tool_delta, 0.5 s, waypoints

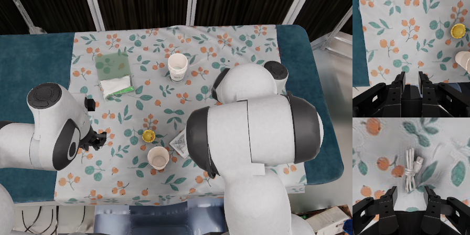R 288 1055 441, 0 100 -2, 89 1 45, 45. L -241 892 277, 5 100 -2, 100 -5 4, 24. Camera 1080, 2 92 38, 100 -2 0

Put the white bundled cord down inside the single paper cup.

R502500500499501500460 L500500500500500500499
